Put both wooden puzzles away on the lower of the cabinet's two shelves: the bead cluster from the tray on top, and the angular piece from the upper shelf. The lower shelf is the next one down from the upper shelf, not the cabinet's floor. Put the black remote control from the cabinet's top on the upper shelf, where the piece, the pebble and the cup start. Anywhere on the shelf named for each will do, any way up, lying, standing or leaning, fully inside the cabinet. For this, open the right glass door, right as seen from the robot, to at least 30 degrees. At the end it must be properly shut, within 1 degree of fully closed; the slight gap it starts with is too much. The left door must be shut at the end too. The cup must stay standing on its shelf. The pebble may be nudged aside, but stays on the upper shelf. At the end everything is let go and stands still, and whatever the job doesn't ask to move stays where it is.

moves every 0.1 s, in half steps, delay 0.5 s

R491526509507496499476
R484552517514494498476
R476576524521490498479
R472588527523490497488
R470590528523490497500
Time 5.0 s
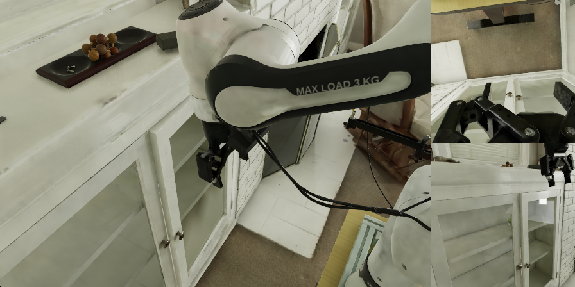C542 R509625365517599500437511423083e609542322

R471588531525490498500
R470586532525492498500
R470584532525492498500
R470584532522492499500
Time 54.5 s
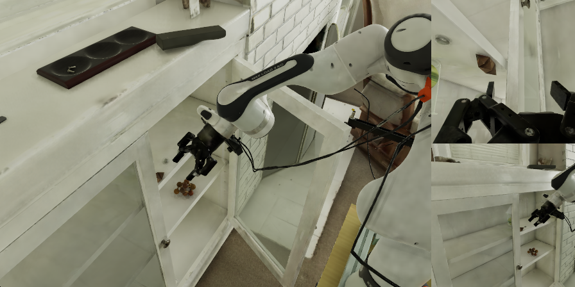C542 R472680417433565463554508416076e605577402

hold
hold
hold
R504500502
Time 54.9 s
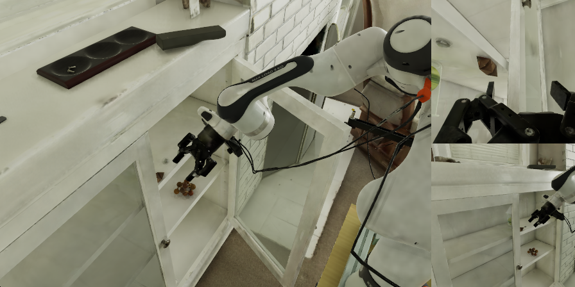C542 R472681418433564464553507415076e606579403

R505500502
R504500502
R504498500
R504498500
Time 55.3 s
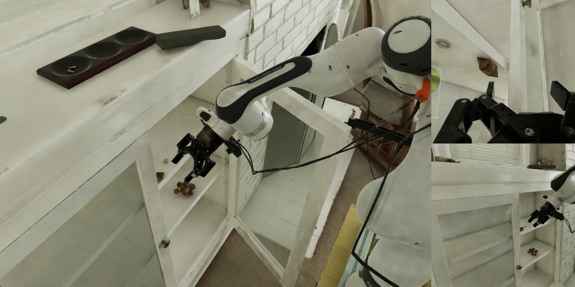C542 R472682418433565464552506415076e605579403

R504498500
R482506510500500500469
R460512519500500500469
R441522524500500500471
R424528523499500502480
R439524514497500503490
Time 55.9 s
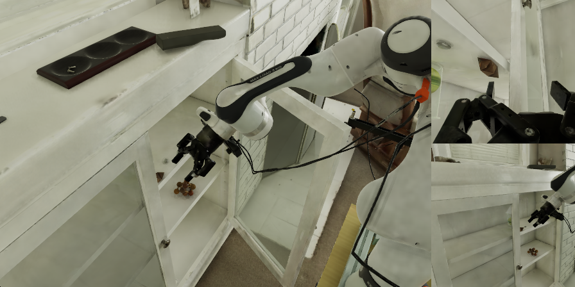C542 R472682418433565464552506415076e604579403

R441530508
R448532507494500504500
R452534509494500504500
R462528507494500504500
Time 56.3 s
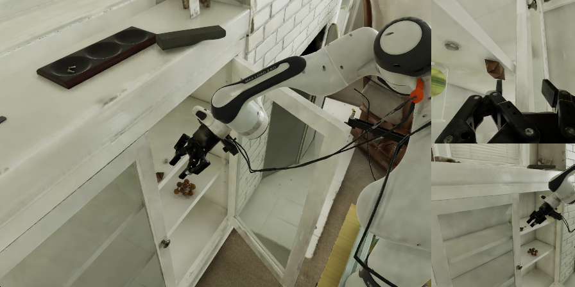C542 R468683421434566465552507415051e601580404

R466528502494500504500
R470528498494500504500
R473528497494500504500
R474526495494502504500
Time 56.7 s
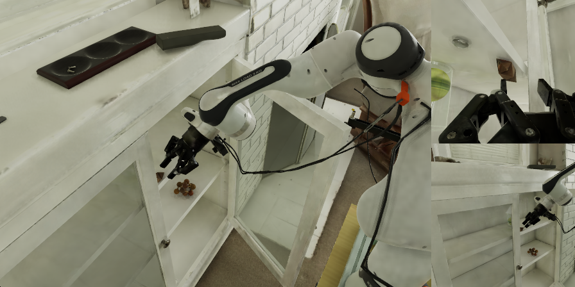C542 R460686422434567466552508415045e593583405

R474526495494502504500
R476526496
R475526497
R479524497
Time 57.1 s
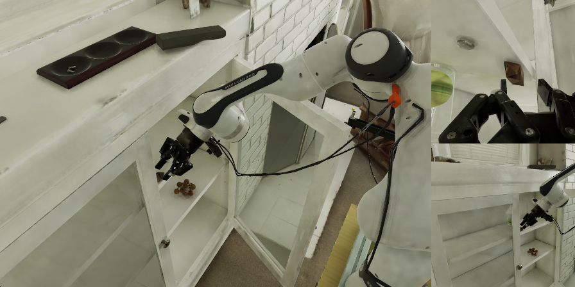C542 R456688423434567465553508415045e590586407

R484522497
R487518499
R492516499
R492516499
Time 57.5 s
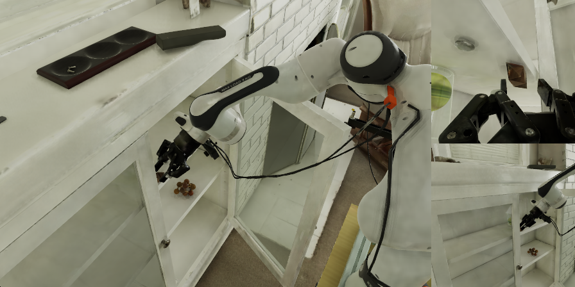C542 R454690422434566465553507415045e588588407

R492516499
R492514499
R494510499
R496506500
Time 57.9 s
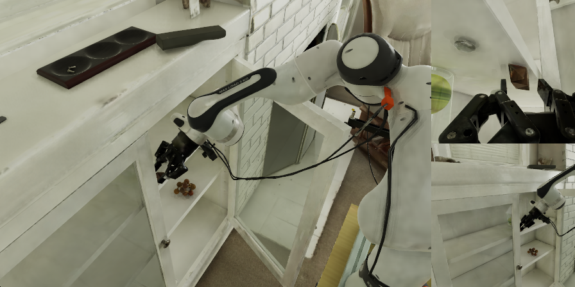C542 R452691422434566465553507415045e586589408

hold
hold
R500494500
R501494498
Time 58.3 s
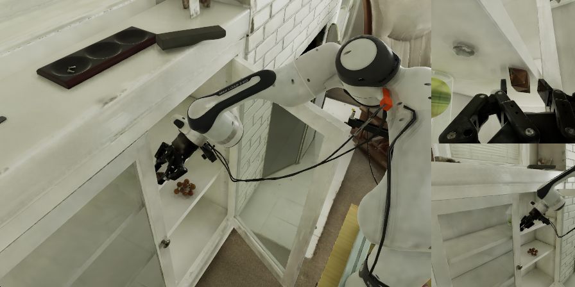C542 R452693422433565464552506415045e586591409

R501496498
R503496497
R503496499
R503496499
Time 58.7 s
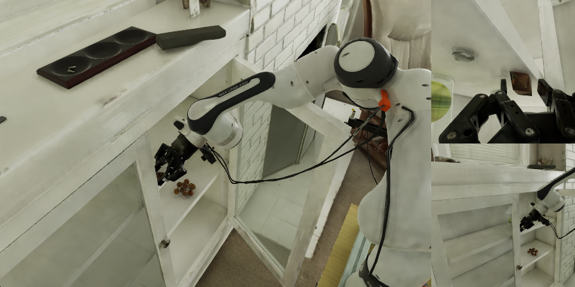C542 R451694422433565464551506414045e586592409

R503496499
R504496500503498499460
R504496500503498499460
R504498500503498499460
R505500498500500500466
R504502495500500500475
R504502495500500500479
R504502495500500500479
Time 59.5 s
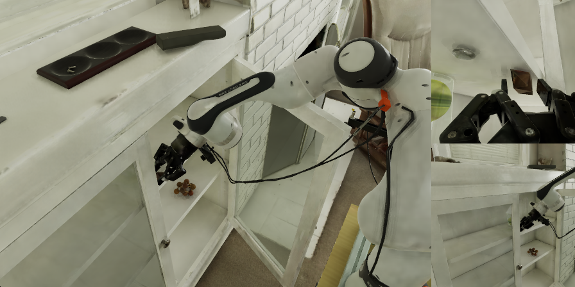C542 R451693422433565464552506415038e586592409

R504502495500500500479
R503502497
R503502497
R503502499
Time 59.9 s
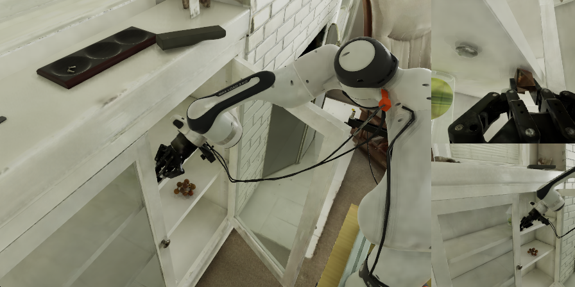C542 R451693423433565464552507415021e586592409

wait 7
R517488516
R534474531
R532474530
R524474520
R509478504
R498480495
R494486495
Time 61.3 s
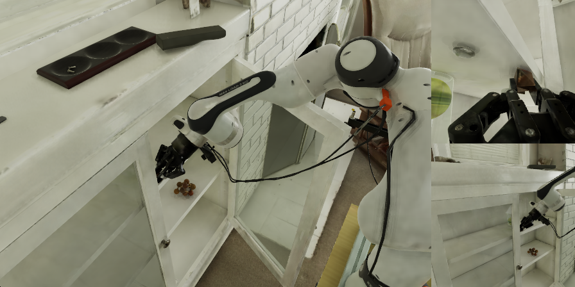C542 R452693423433565465551507415021e587591409

R495490498
R497496503
R498500504
R498502504
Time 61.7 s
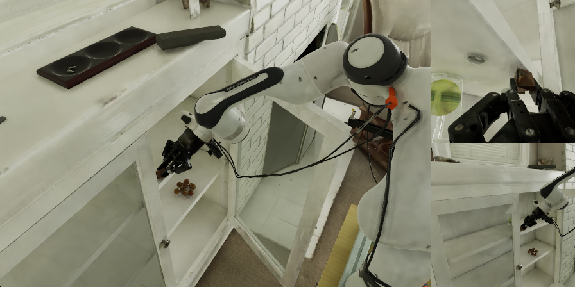C542 R456691426432565465551507414021e591590409

R498504504
R498504504
R498504504
R498504504
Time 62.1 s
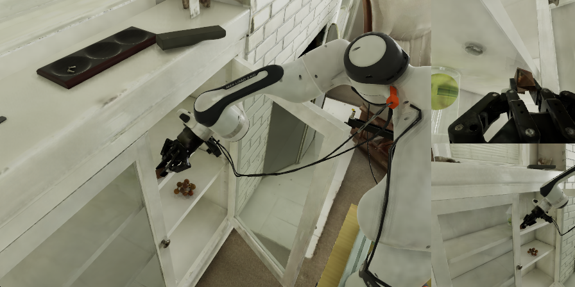C542 R456689425433565464552507415021e590589408

R498504504
R498502504
R497502503
R497502503
R496502500
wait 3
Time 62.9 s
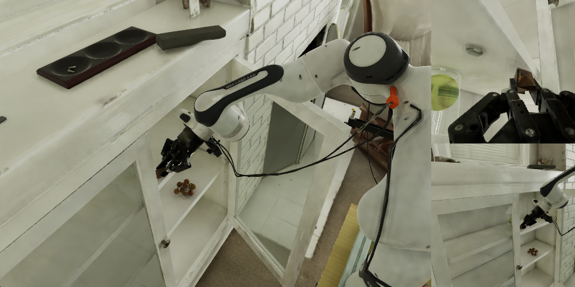C542 R456689426433565464552507415020e590589408

hold
hold
R522486495493506497490
R545472488484514493490
